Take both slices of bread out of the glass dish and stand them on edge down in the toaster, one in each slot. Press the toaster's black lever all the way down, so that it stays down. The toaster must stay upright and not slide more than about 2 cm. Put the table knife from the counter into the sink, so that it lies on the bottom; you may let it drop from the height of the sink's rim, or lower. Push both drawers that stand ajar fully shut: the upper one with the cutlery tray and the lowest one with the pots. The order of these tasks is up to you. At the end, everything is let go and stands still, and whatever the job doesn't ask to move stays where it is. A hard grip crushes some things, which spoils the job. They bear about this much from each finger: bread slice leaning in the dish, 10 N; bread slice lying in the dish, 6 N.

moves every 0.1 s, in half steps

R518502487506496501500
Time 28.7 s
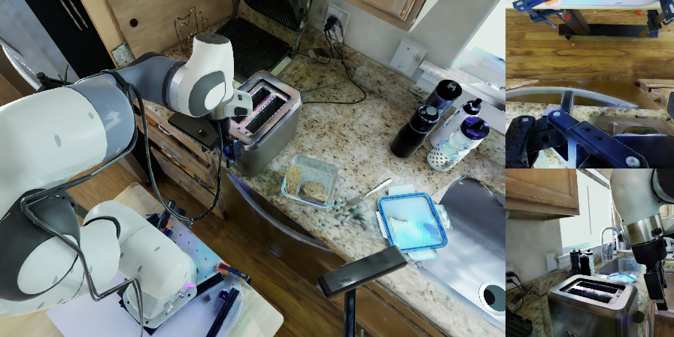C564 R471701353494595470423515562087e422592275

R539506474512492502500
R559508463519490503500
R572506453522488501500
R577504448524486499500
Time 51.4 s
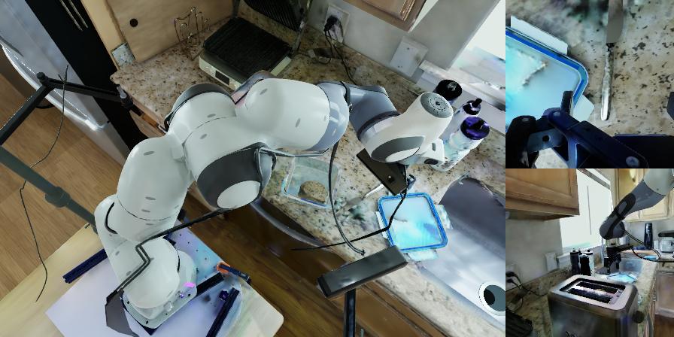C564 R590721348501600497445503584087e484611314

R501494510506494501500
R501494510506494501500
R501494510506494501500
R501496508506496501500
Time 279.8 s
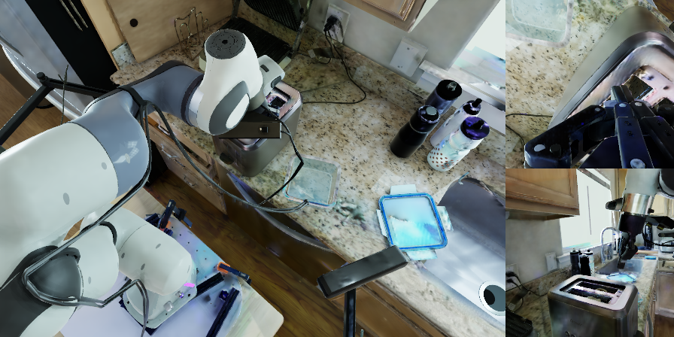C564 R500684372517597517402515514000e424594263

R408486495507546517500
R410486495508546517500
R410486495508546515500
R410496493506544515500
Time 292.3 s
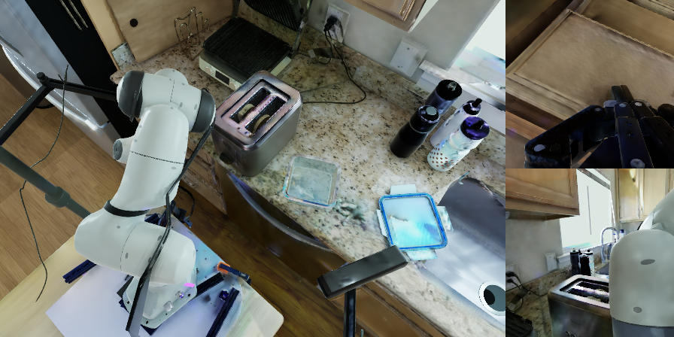C564 R428806408552581529418537543000e448651365

R541508549506496487500
R539508547506496489500
R531508536505496489500
R524508527503496492500
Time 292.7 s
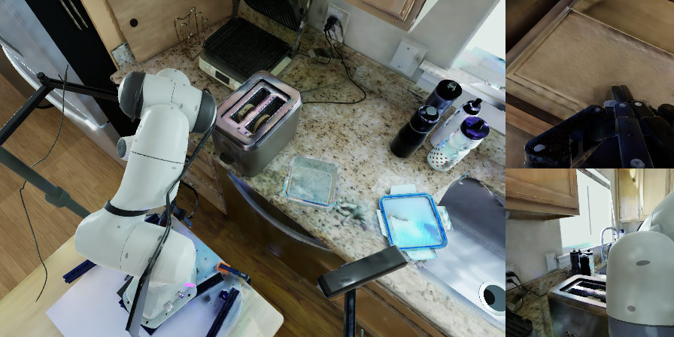C564 R431806412553579530418537544000e448652365

R519506521501496492500
R519506521501496492500
R507506505499496494500
R492506489495498497500
R492504489
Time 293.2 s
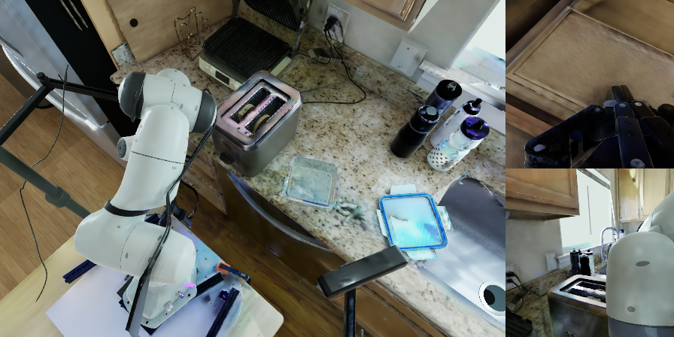C564 R431806412553579530418538543000e448652365

R482504476494498499540
R475504467492498501540
R470504460492500501540
R474502459492500501540
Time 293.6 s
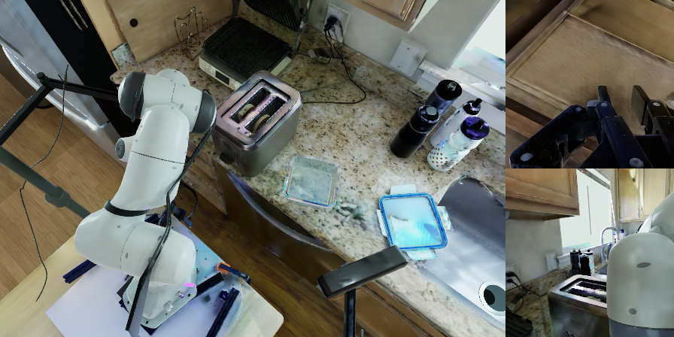C564 R428807410552580530417538542032e448652365

R478500461492500501540
R480500460492502501540
R480498460492502501537
R480498460492504501525
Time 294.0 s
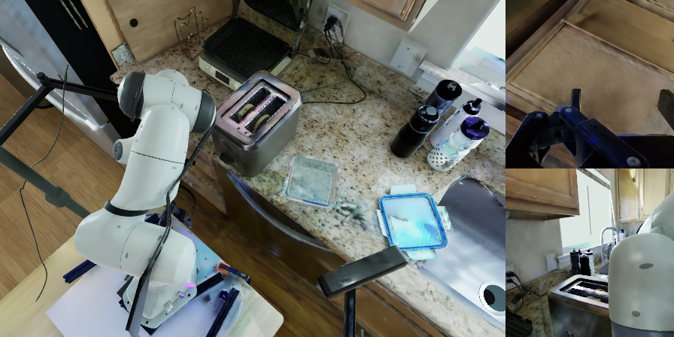C564 R426807408551581529417537540080e448652365

R482498462492504501514
R485498464494504499500
R487498466494502499500
R490498469
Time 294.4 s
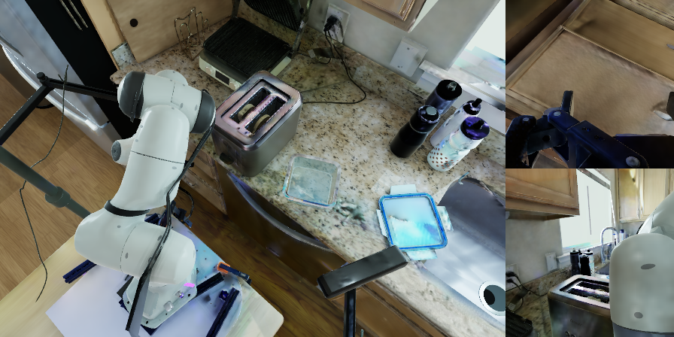C564 R425807407550582528416537540087e448652365

R492496471
R492496475
R494496475
R494496475
R494496475
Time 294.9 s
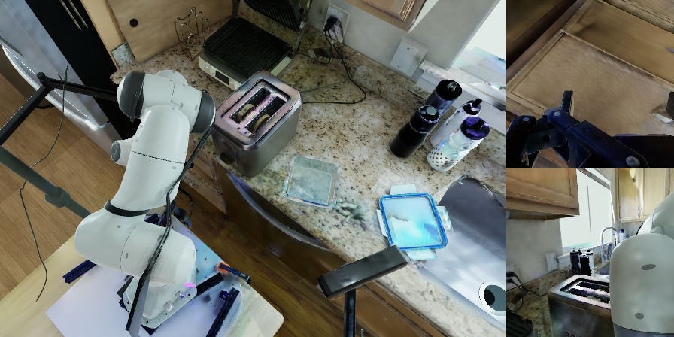C564 R424808405550582527416537540087e448652365

R495496480
R496494488
R499492496
R504492501
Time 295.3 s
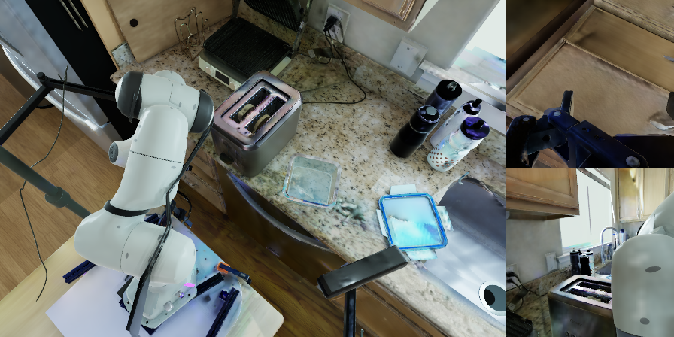C564 R423808403550583526417538540087e447652365

R507492503
R507492503
R505492503
R504494501
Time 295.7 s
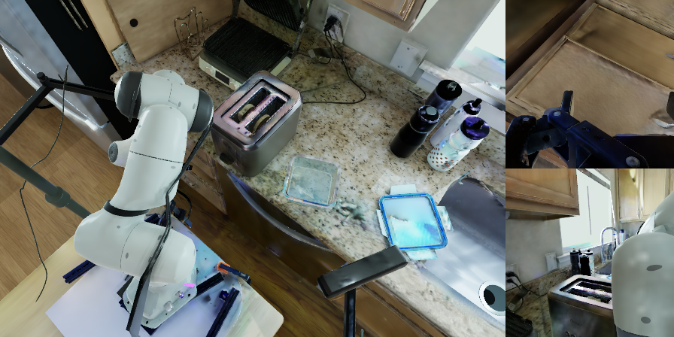C564 R424807403551582526417539540087e447651365

R502496500
hold
hold
hold
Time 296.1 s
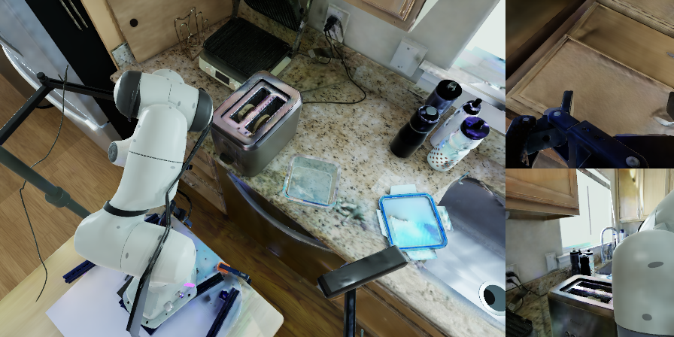C564 R424807403551582526417539540087e446651365

hold
hold
hold
hold
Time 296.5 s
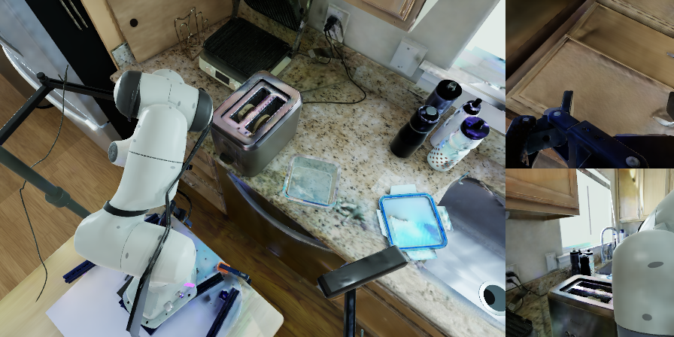C564 R424807403551582526417539540087e446651365

hold
hold
hold
hold
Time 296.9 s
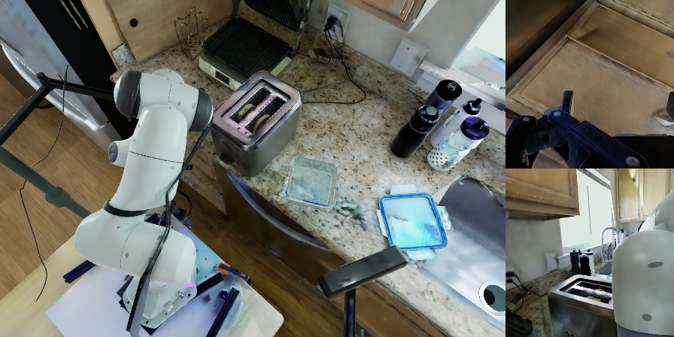C564 R424807403551582526417539540087e446651365

hold
hold
hold
hold
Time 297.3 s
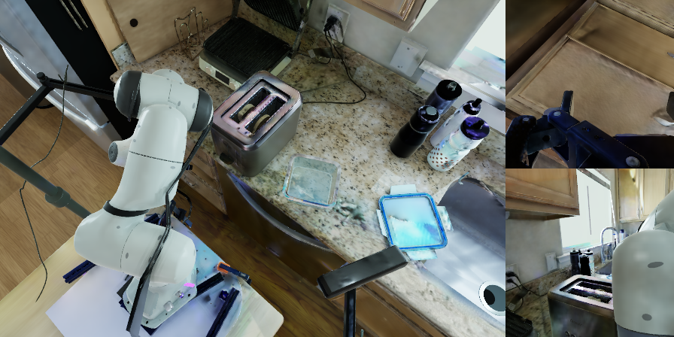C564 R424807403551582526417539540087e446651365

done
